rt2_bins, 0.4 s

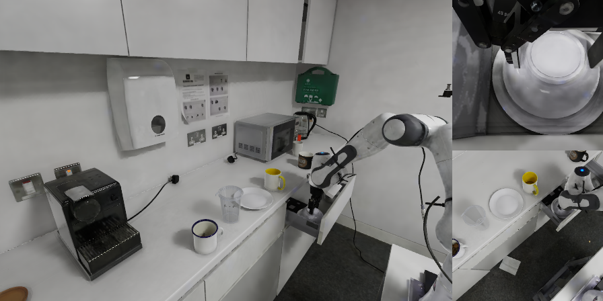R 517 -325 -142, -2 1 -100, -2 -100 -1, 77. Camera 228 773 601, 61 -71 -35, -76 -65 0

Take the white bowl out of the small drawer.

0 128 128 128 128 128 128 27
